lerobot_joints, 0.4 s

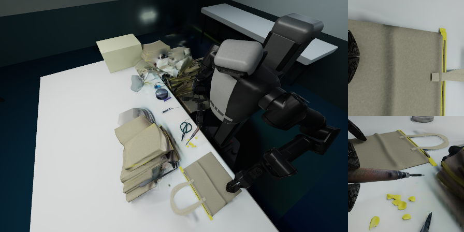R joints 53 -23 -4 -151 -99 45 -34, 168 -32 142, 38 67 -63, -23 -59 -77, 22. L joints 57 21 26 -140 39 47 7, 219 373 18, 58 4 -81, 5 -100 -1, 0. Camera 557 292 932, -29 -51 -81, -87 49 0
{"right_j1.pos": 53.4, "right_j2.pos": -22.8, "right_j3.pos": -3.8, "right_j4.pos": -150.8, "right_j5.pos": -99.3, "right_j6.pos": 45.3, "right_j7.pos": -34.1, "right_grip.pos": 24, "left_j1.pos": 57.3, "left_j2.pos": 21.0, "left_j3.pos": 26.2, "left_j4.pos": -140.2, "left_j5.pos": 39.0, "left_j6.pos": 47.5, "left_j7.pos": 7.4, "left_grip.pos": 0}

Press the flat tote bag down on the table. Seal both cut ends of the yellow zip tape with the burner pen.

{"right_j1.pos": 37.2, "right_j2.pos": -16.1, "right_j3.pos": 9.8, "right_j4.pos": -138.8, "right_j5.pos": -99.0, "right_j6.pos": 45.0, "right_j7.pos": -39.4, "right_grip.pos": 0, "left_j1.pos": 57.2, "left_j2.pos": 20.8, "left_j3.pos": 26.2, "left_j4.pos": -140.1, "left_j5.pos": 39.5, "left_j6.pos": 48.2, "left_j7.pos": 7.5, "left_grip.pos": 0}
